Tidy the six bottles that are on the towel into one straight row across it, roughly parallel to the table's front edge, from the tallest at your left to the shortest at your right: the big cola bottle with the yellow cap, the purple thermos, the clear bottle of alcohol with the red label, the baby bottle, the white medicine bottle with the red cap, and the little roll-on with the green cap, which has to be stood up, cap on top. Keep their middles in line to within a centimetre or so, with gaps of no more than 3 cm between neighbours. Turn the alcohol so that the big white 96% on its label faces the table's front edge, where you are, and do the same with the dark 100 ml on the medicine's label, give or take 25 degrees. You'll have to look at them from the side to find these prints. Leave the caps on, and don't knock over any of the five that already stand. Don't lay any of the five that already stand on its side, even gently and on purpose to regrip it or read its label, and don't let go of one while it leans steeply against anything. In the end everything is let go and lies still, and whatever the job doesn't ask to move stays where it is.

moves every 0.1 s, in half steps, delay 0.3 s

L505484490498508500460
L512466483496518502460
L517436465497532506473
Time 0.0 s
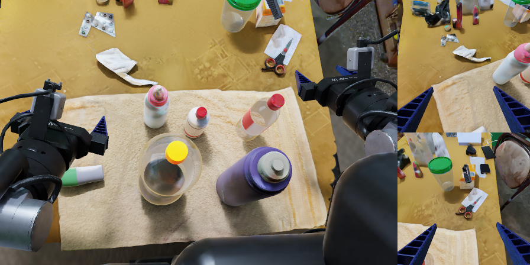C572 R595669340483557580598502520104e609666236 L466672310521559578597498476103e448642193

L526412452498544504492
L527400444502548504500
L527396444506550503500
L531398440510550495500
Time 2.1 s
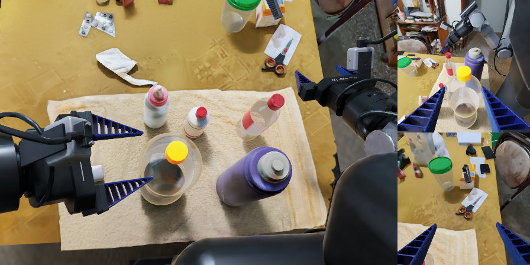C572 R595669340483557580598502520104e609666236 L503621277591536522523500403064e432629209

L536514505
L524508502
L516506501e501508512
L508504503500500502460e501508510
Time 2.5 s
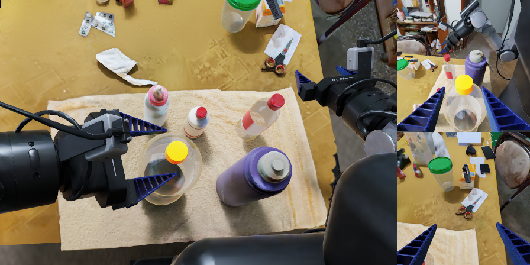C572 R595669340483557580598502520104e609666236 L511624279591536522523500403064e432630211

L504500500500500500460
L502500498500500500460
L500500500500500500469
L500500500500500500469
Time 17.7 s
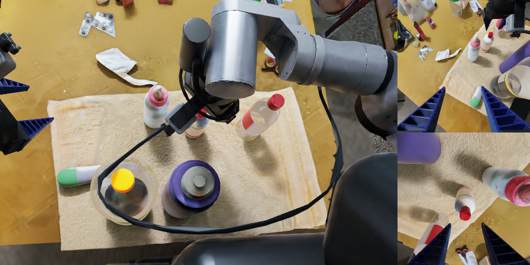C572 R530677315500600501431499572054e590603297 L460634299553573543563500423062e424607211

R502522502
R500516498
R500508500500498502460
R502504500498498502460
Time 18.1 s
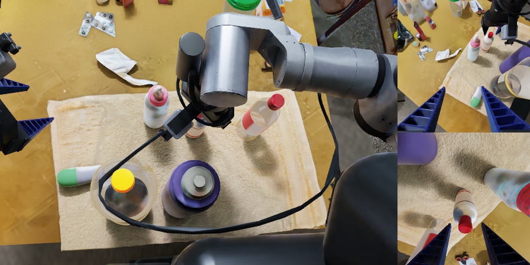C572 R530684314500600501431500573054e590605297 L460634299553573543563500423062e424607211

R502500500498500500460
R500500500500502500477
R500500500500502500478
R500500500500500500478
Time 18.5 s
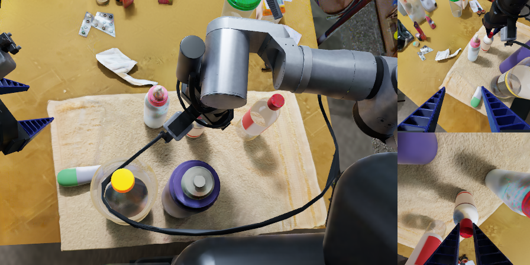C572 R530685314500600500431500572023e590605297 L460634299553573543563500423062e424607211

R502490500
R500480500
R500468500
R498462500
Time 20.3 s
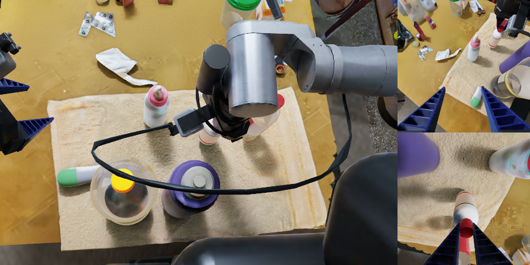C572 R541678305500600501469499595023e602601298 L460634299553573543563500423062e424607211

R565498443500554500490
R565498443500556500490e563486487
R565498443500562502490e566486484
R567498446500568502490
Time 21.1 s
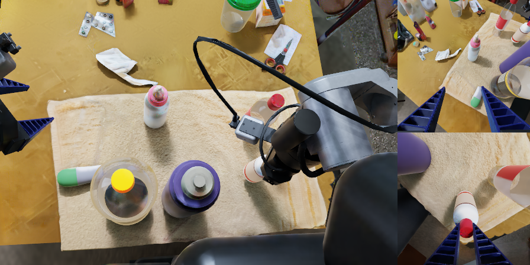C572 R570677283500600501560499580023e629599292 L460634299553573543563500423062e424607211

R537512469500562502490
R528516478500550502490
R517526485498530500490
R509534491498516500490
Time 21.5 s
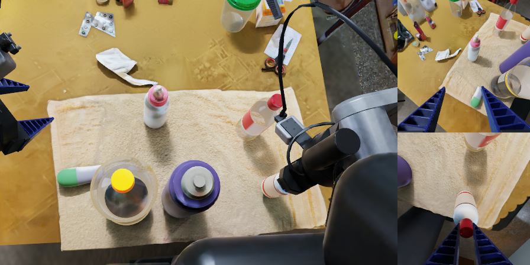C572 R579678276500600501592500540023e639599287 L460634299553573543563500423062e424607211

R503532494500506500490e504532494
R502526496e502528496
R498514498
R498504498
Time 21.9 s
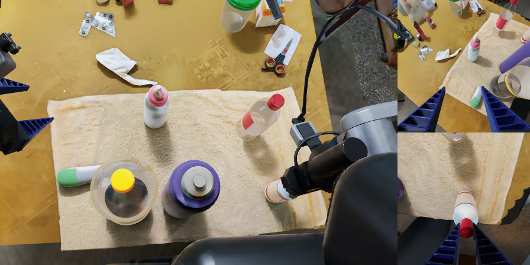C572 R582683274500600501597500525023e643601284 L460634299553573543563500423062e424607211

hold
hold
hold
hold
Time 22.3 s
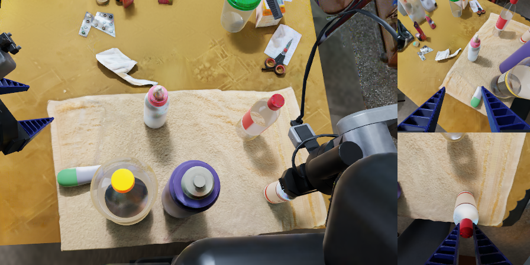C572 R582685274500600501597500525023e643604284 L460634299553573543563500423062e424607211

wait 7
R500502498498500500531
R500502498498500500531
R500502498498500500526
R498500500500500500507
hold
hold
hold
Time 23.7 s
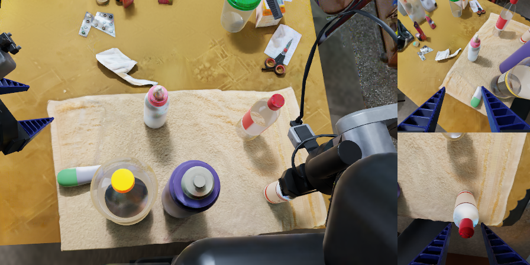C572 R582685274500600500597500525053e643604284 L460634299553573543563500423062e424607211

R500484500
R500468500
R489452511504496502500
R476444520508492503500
R442448543518478506500
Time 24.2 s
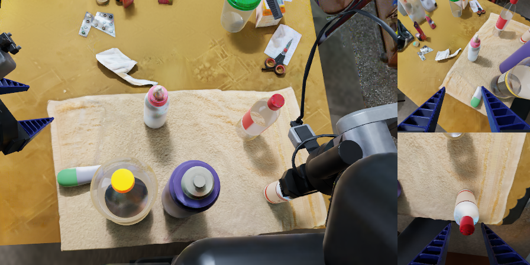C572 R582682273500600500597500525053e642602285 L460634299553573543563500423062e424607211

R412456561523466510500
R397464573527462512520
R393470577529462515520
R396474571527462516511
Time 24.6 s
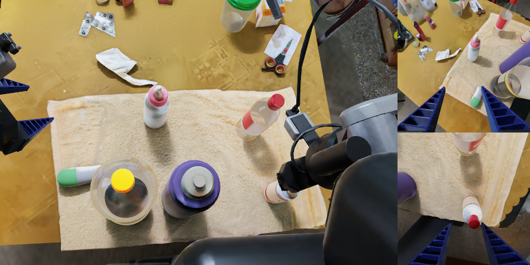C572 R571672281496599510592500540053e635598289 L460634299553573543563500423062e424607211

R400474568525464518500
R412476561522468520500
R419480553518470520500e488520503
R419482551516470519500e490528503
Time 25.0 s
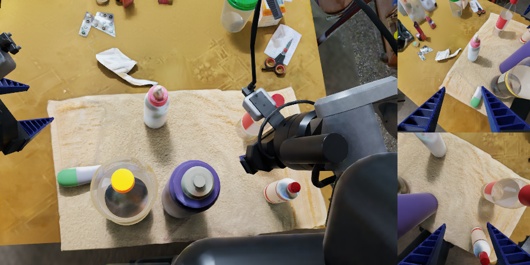C572 R550667296479594525577500564072e625597294 L460634299553573543563500423062e424607211

R415482551516468521500
R409482556516464525500
R401486560516462527500
R426500548510476519500
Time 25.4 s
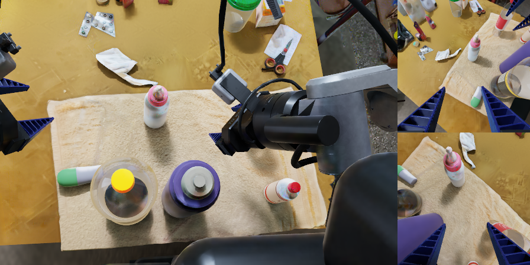C572 R532662307459586530559500581072e622601295 L460634299553573543563500423062e424607211

R451512532505488510500
R477512514502494504500e490526499
R494506505e496518498
hold
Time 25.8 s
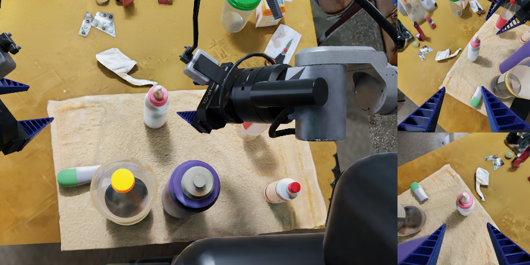C572 R516661316442577527541500591072e620605295 L460634299553573543563500423062e424607211

hold
hold
R490510505
R481522508
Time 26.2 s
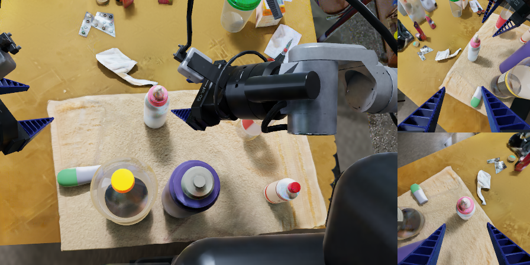C572 R516662316441576526541500591072e619608295 L460634299553573543563500423062e424607211

R473536510
R469542513
R469544513
R471542516
R479534512
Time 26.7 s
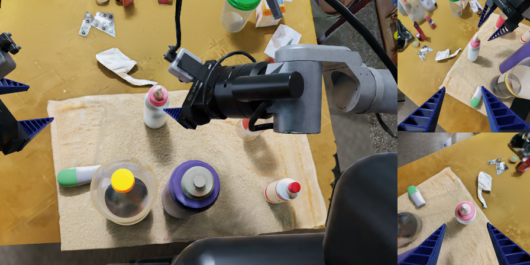C572 R510668318441576526540500591072e614611295 L460634299553573543563500423062e424607211

R483526509
R490518505
R494512501e494514496
R498506502500500500460
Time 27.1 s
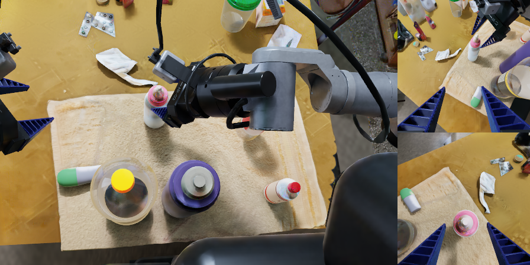C572 R505675321441576527541500591072e609615295 L460634299553573543563500423062e424607211

R498500500500500502460
R500498502500500502460
R500500500500500500460
R500500500500500500460
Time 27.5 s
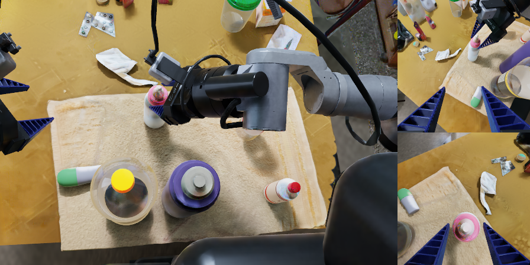C572 R505676321441576526541500591043e608617295 L460634299553573543563500423062e424607211

R500500500500500500460
R500490500
R500480500
R498466502
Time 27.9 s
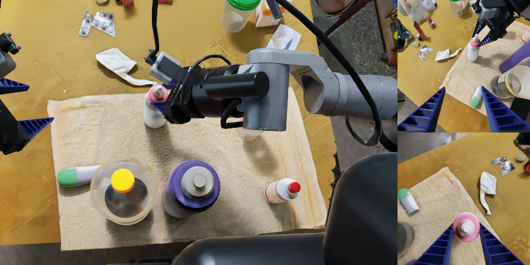C572 R505676321441576526540500591043e608617295 L460634299553573543563500423062e424607211

R498462500
R500474500
R500492500
hold
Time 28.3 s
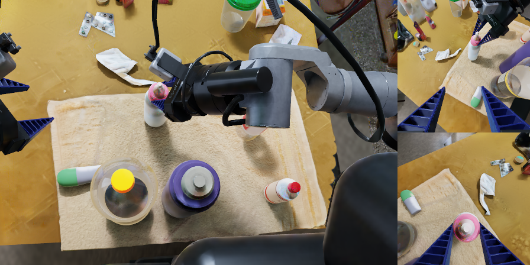C572 R504671321441576526540500591043e608615295 L460634299553573543563500423062e424607211

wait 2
R513500489500496500490
R528498476500494500490
R554496452500486500490
R574496434498478500490
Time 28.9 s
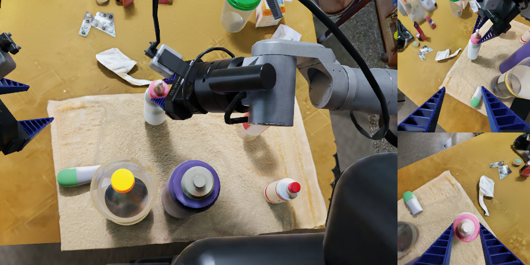C572 R505670321440576526540500592043e611613295 L460634299553573543563500423062e424607211

R589496423498472500490
R593494418500470502490
R596494414500468502490e607494447
R596496412500466500490e602488438
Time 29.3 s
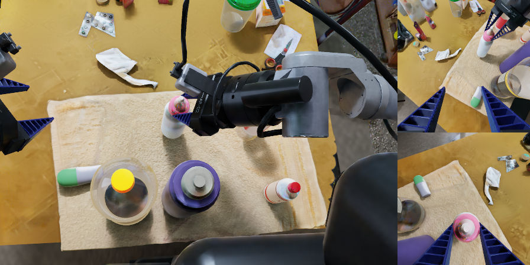C572 R520670309438577517526500597043e626612291 L460634299553573543563500423062e424607211

R596494416500466500490
R596494416500468500490
R595498420500472500490
R593500420500472500490
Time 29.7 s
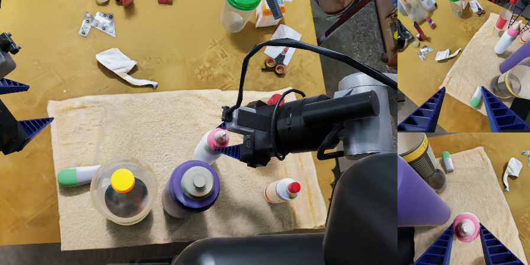C572 R540669291436576501501500600043e647607279 L460634299553573543563500423062e424607211

R576510436498480500490
R558518451498488500490
R533528471498494500490
R513536485e507522485
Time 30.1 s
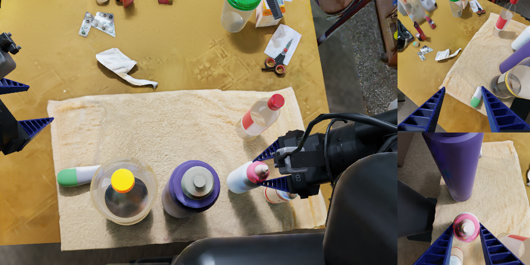C572 R558669276437577489482500598043e661599265 L460634299553573543563500423062e424607211

R503530494e503528494
R500522498
R500512500
R500504500
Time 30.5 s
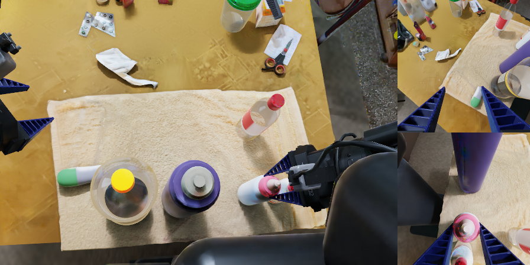C572 R563675272437577486479501598043e664599259 L460634299553573543563500423062e424607211

hold
hold
R500502500500498502531
R500502500500498502531
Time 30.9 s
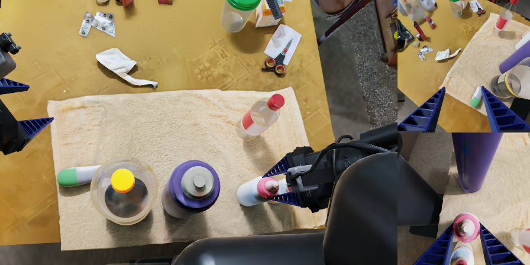C572 R563676272437576486479500598043e664601259 L460634299553573543563500423062e424607211

R500502500500500500526
R500500498500500500507
hold
hold
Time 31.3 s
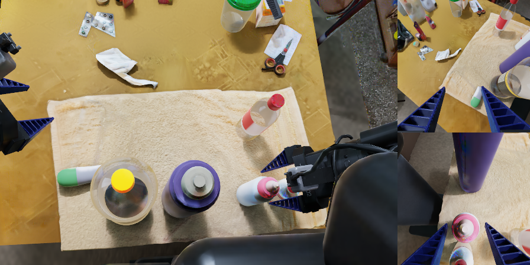C572 R563677273437576486479500598072e664601259 L460634299553573543563500423062e424607211

hold
R504486500
R508474503
R515456511503502494500
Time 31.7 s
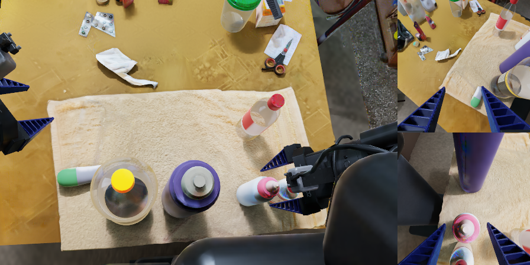C572 R563677272437576486478500598072e664600258 L460634299553573543563500423062e424607211

R521444516505504488500
R525434532508512475500
R530430545509520461500
R521434556508528455488
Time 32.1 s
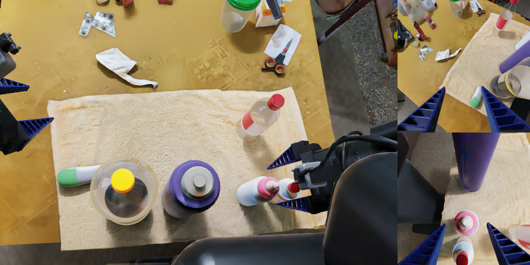C572 R566669274439579487481501598072e663595260 L460634299553573543563500423062e424607211

R517444560506536454488
R507456561501546460492
R501464556499556466500
R493474558494562471500
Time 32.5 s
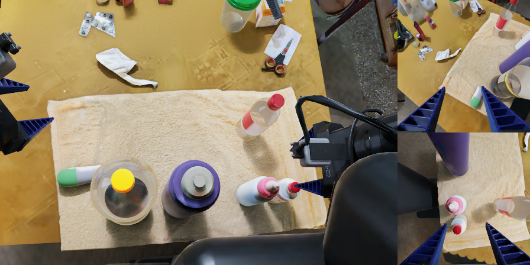C572 R572657283466594500504502600061e655589271 L460634299553573543563500423062e424607211

R487480561494562477500e419488555
R480482571491566483500
R475480580489568485500
R477484580489562487500
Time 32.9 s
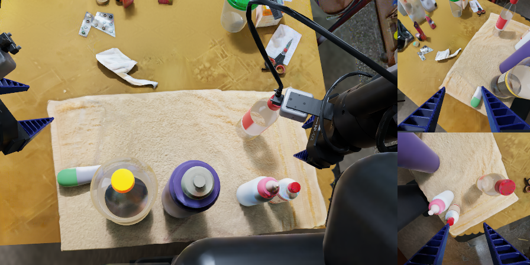C572 R571651295489599505547500588060e639586286 L460634299553573543563500423062e424607211

R477488576489556489500e430474522
R485502555491538493500e451476512
R491512539496524496500
R497512514498510498500
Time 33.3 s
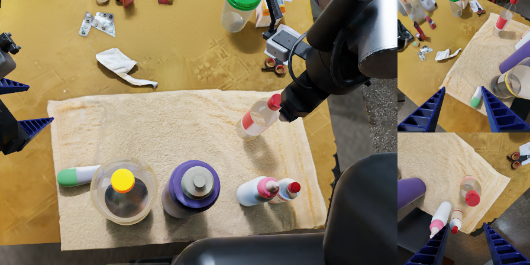C572 R567648310500600499580501559060e625584293 L460634299553573543563500423062e424607211

R497502506
hold
hold
hold
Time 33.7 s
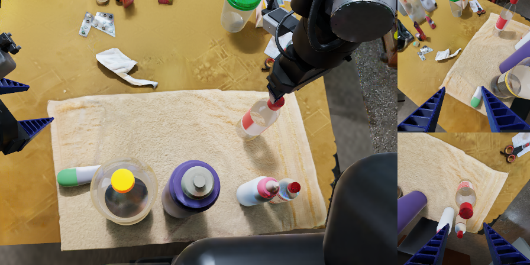C572 R566650314501600497586500551060e620582294 L460634299553573543563500423062e424607211

hold
R500514500
R500528500
R502542498
R500546498e502506500
R500542496e502502500
R504534496
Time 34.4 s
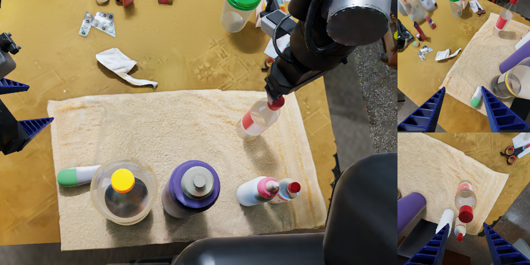C572 R565654315501600498586500551060e620584294 L460634299553573543563500423062e424607211

R502524498
R502516498
R500508498500500500460
R500504498500500500460
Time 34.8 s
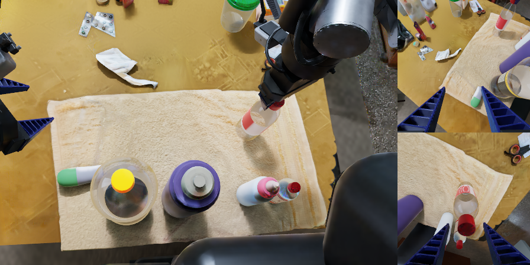C572 R566661315501600498586500551060e620585295 L460634299553573543563500423062e424607211

R500502498500500500460
R500502500500502500471
R500502500500502500472
R500502500500500500472
